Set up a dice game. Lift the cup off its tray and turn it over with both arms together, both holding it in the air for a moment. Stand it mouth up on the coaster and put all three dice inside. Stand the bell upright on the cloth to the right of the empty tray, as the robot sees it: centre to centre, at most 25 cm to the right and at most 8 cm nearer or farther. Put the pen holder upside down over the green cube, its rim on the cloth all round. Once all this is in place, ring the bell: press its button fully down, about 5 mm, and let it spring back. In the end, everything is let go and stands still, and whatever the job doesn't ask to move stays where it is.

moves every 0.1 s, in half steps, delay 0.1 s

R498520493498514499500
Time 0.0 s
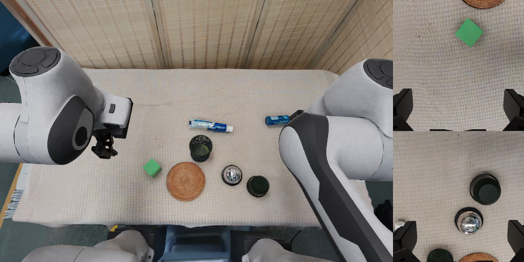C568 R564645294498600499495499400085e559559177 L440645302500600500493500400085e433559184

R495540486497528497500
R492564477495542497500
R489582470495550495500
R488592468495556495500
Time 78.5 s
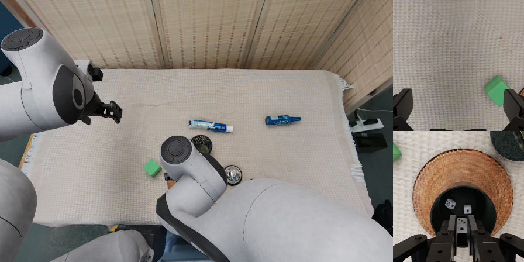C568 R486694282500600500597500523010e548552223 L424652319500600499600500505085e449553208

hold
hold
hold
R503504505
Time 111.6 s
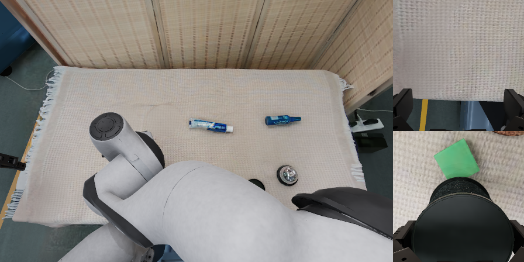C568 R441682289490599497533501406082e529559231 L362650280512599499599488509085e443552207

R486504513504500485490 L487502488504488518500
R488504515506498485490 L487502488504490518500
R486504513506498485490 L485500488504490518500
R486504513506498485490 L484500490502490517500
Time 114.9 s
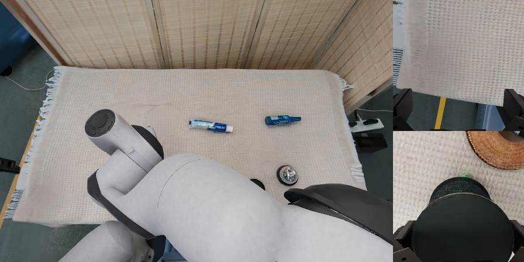C568 R451685294503600499532498405082e528560232 L358650278499600500599501515085e447553204

R522500504502496507490
R516500502502496507490
R510500501502496507490
R506500500502496507490
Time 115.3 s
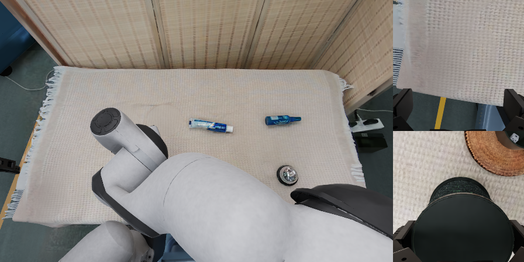C568 R452685295503600499532498405082e529559232 L358651278499600500599501515085e447553204

R506500502502496507490
R506500502502496507490
R506500500503496505490
R505498497
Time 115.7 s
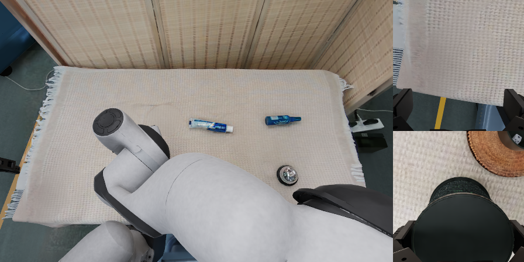C568 R453685295501600500533500406082e530559231 L358651278499600500599501515085e447553204

R501498496
R499498496
R497500497
hold
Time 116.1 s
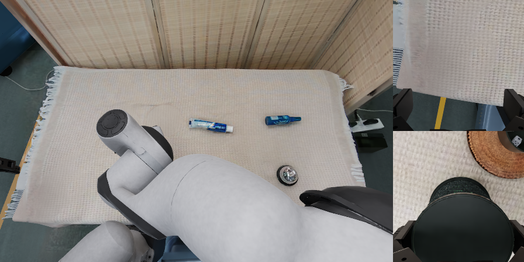C568 R453684294500600500534500406082e531558231 L358651278499600500599501515085e447553204

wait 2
R499502504
R499502504
R498508501
R496514499
R496528499
R496540499
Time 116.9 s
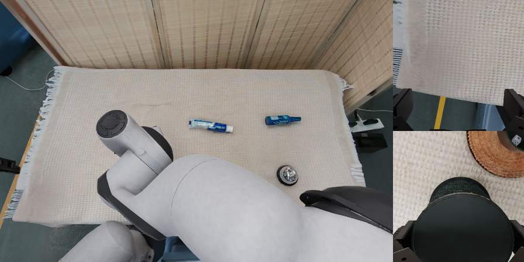C568 R453685294500600500534500406082e530559231 L358651278499600500599501515085e447553204

R496550501
R496554501
R496554501
R496550501
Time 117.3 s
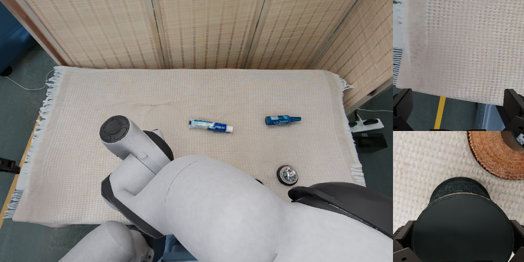C568 R453691294501600501535501406082e528560233 L358651278499600500599501515085e447553204

R496538501
R494534500
R494528500
R492528500
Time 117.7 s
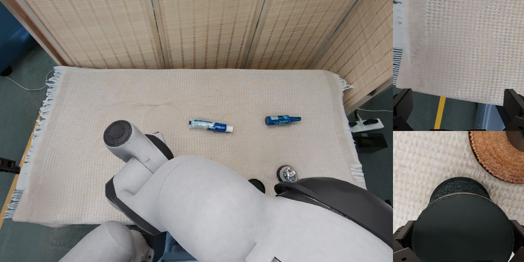C568 R454696294501600502535501406082e525562234 L358651278499600500599501515085e447553204

R492528500
R492522500
R492522498
R492520498
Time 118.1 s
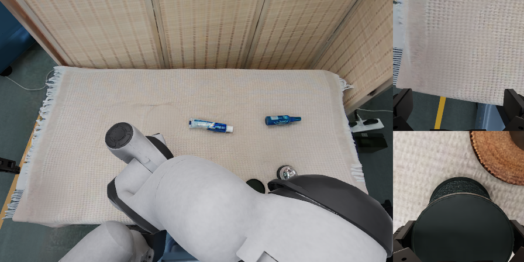C568 R454699294501600502535501406082e524563235 L358651278499600500599501515085e447553204

R494516500
R495514503
R495510503
R495510503
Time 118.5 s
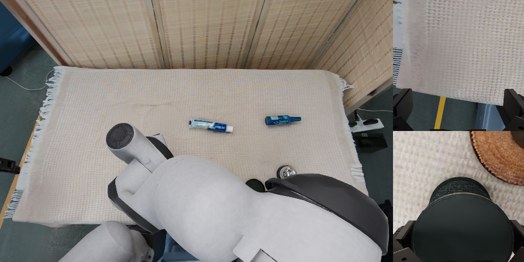C568 R454699294501600502535501406082e523563235 L358651278499600500599501515085e447553204

R495510503
R494510500
R494510500
R494510500
R494510500
